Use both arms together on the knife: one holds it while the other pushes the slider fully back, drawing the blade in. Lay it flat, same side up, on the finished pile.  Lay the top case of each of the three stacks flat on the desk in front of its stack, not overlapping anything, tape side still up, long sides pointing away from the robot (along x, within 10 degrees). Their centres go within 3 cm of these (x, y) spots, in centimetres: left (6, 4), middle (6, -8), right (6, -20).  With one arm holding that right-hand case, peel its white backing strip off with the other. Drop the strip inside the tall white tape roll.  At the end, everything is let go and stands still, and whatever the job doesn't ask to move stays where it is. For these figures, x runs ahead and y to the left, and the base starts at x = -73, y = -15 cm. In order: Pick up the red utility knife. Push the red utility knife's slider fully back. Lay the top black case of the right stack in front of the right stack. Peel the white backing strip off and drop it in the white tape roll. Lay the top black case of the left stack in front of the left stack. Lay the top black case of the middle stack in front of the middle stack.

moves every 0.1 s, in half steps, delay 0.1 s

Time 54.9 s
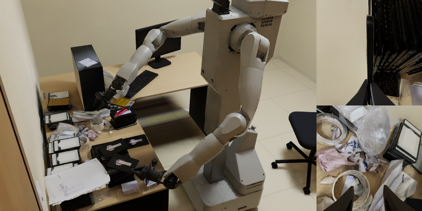C534 R398798674430566473437461568038e499719767 L463809550406500535500600501004e598749566 E500550

Le504504506
L503502499500500500496
hold
hold
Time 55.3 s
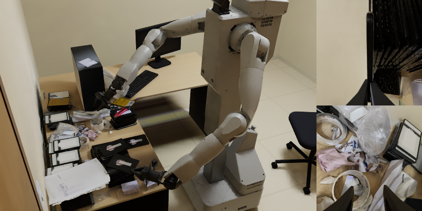C534 R398798674430566473437461568038e499719767 L464808548406500535500600500003e598749567 E500550

hold
hold
L499496502
L500492500
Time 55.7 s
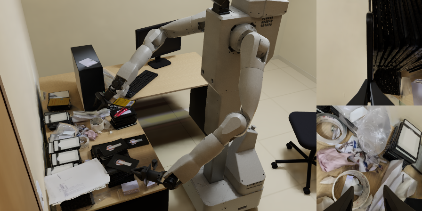C534 R398798674430566473437461568038e499719767 L463808548406500535500600500003e598749566 E500550

L502476501
L502458501
L503464497
L504476489
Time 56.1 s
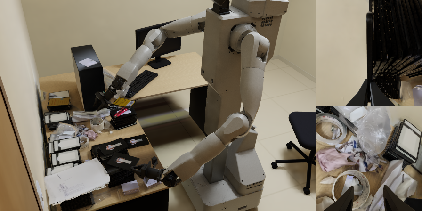C534 R398798674430566473437461568038e499719767 L464806551407503537503600499003e600748565 E500550

L502484490
L498482493
L498484495
L498484495
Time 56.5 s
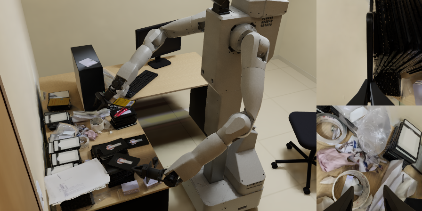C534 R398798674430566473437461568038e499719767 L464806550407503537503600499003e602748564 E500550

L497486497
L498490499
L498494499
L498494499
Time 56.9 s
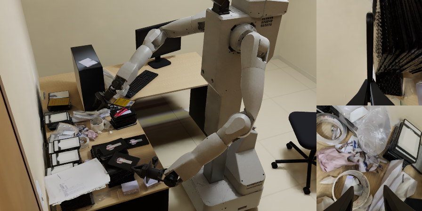C534 R398798674430566473437461568038e499719767 L464805549407502536502600499003e602748564 E500550

hold
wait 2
R523494483505496508500 L524498517499488497497
R548490467509490516500 L543498533499478496497
R543496469507492511500 L548504537501484496497e584504490
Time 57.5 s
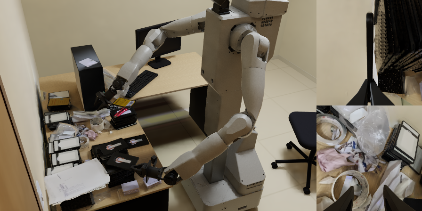C534 R401796673426563474439455565038e499719767 L464802551404500529500600499003e607748563 E500550

R544500471505492510500 L561518537500484494497e586504493
R546492468508492518500 L563514538500478494497
R561488454510488520500e516524502 L567500550501476498497
R566494452508488518500e520530499 L568504554499478496497
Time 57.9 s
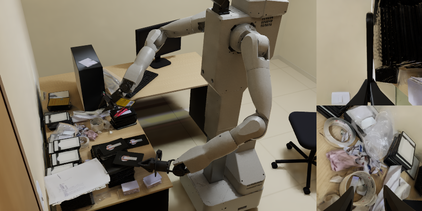C534 R410795666422556473440445558038e500721768 L475803558401503514503600500003e623749562 E500550

R570502455509490516500 L568510552500478494497
R570498453509488516500 L567508550502476494497
R565490449508488518500 L564502547501474496497
R563486449508488518496e517530487 L564504551501476496497
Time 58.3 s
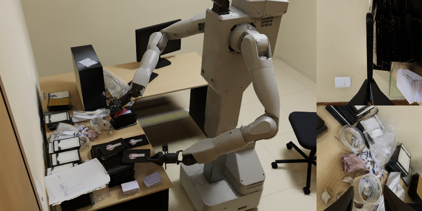C534 R422794658417548470444434550038e503726767 L487804566400506495506600501003e637750564 E500550

R563490449510488519500e522536487 L566506554501476496497
R570500453508490518500 L564506551501476496497
R571500451508488518500 L558512546501478496497
R569494451508488518500 L548518545501482496497
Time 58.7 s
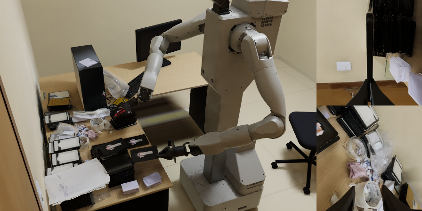C534 R434793650414538467451423541035e506732765 L499805573403508478508600501003e647752568 E500550

R563486450508488518500e524536481 L543522541501482496497
R561486450508490518500e530544481 L526542529501490498497
R568498452508490518500 L509562516
R575504453509488516500 L502580507
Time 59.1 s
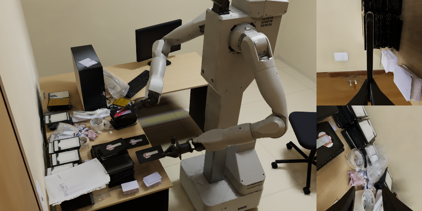C534 R445790641411528464460414532035e509737762 L505814578405510470509600503003e650756575 E500550

R546496468505492510500e522526487 L497546503e488522532
R537486469504494512495e526530488 L492540505e484522532
R545488465507494515495 L493552508
R566502458509490516500 L495576502
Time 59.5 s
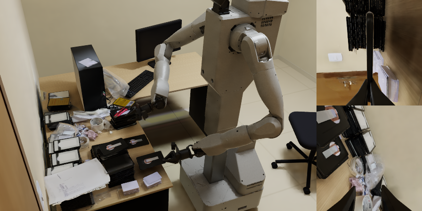C534 R453789635410521461468409526030e513743758 L505825578405509470509600503003e647760581 E500550

R552498463505490510500e524526485 L495554502
R545492457505490515500e526530480 L491526507
R546496455510490521500 L492512510
R544506461509490516500 L492508505
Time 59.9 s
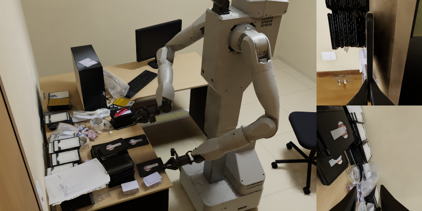C534 R463789628412513455477404518030e516747754 L505833577405510469509600503003e644764585 E500550

R520504452508488518500e512516466 L495514502
R494502451509488522500e514518462 L496516505
R488508462508494518500 L496516505
R492514469506494513500 L497512508
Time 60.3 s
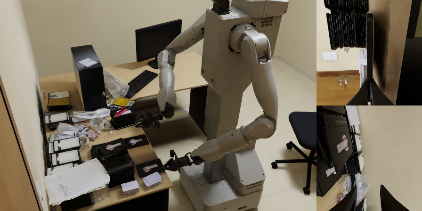C534 R465790620414504450489401511030e518749749 L504834576405508469507600502003e642764586 E500550

R492512474505492510500 L499510508
R487506476503494510500e513512481 L502508507
R483496481503496510500e518514485 L502508507
R488500487502498507500 L501508509
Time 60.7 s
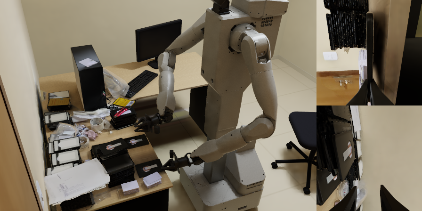C534 R462791616416499446496400508030e519751745 L503835576405507469507600502003e641765587 E500550

R503516486503496503500 L501508509
R498514487502496505500 L502508507
R493504485502496507500 L502506505
R496500488e512508491 L501504503
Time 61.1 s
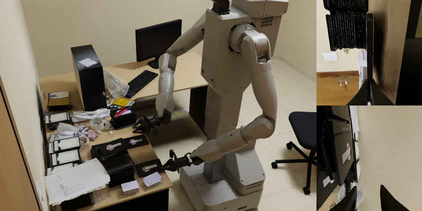C534 R462795614417499444498400505030e520752743 L503835577405508469508600502003e641765587 E500550

R496494492e512508496 L501500503
R499496497
R505502498
R503502497
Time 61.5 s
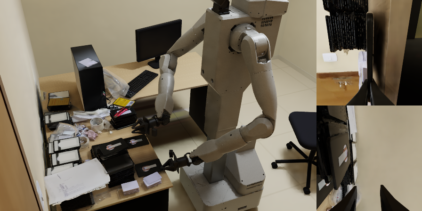C534 R461794613417497444500400506030e521753742 L502835577405508470508600502003e641765587 E500550

hold
hold
hold
hold
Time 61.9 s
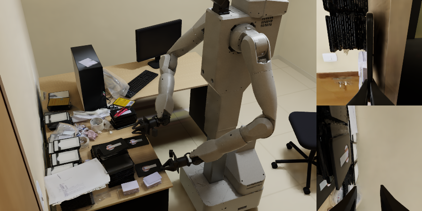C534 R462794613417497444500400506030e522754740 L502835577405508469508600502003e641765587 E500550

hold
R501518485503500499500 L502496501500498500514
R503538469 L502494501500498500509
R505548457 L498490499505498487513
R511548451501502498500 L497488497512500472505
R510548455e545526435 L496486499515502465510
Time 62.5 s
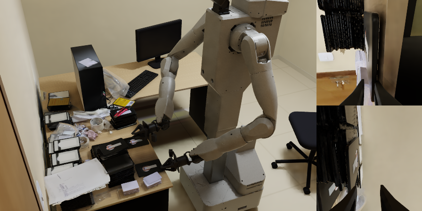C534 R461803606417499444499400503030e525756733 L502835577407520468519598507015e642763584 E500550

R508546456e547524436 L499482496512502466508
R510532474 L498482495507500481505
R499514485 L496484492507500481507
R487496489 L496486492510498474506
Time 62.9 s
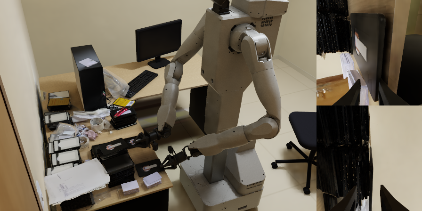C534 R464810599417500444498400504030e530759723 L503835578413539471537592513023e643758576 E500550

R476494491 L497488497513500464511
R472492488 L495484496512500466508
R473490486 L498486495512500466510
R477488481e508498479 L499486496512500466507
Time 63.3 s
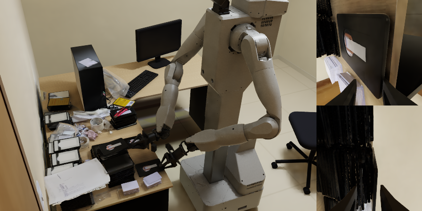C534 R459811599417499444499400503030e531759720 L503834578426564477560577522035e641754570 E500550

R482488485e508500484 L504486499506500483505
R488492493 L509488499
R497500497 L511490498
R496502499 L513492500
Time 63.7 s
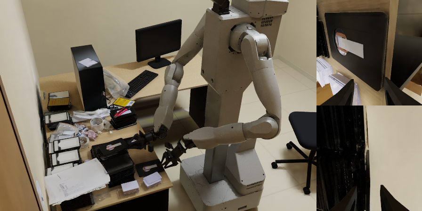C534 R456809597417498445499400504030e531759717 L507835579433572480567570525039e639752567 E500550

R495498496 L507486498
R496496494 L504484495
R496494494 L504484495
R496496499 L498486493
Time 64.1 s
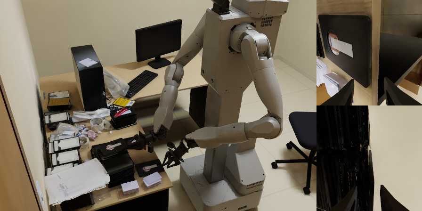C534 R456810596417499445499400504030e531759717 L510835581433572480568570525039e642752567 E500550

R496496501 L493486491
R496496501 L489484490
R496494499 L489484490
R496494499 L489484490
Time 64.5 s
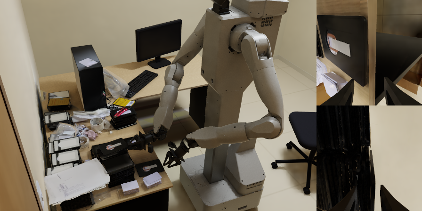C534 R455810596417499445499400504030e531759716 L510835581433571480567570524039e642751567 E500550

R498494499 L492488493
R498496499 L496490494
L497494497
L498496499
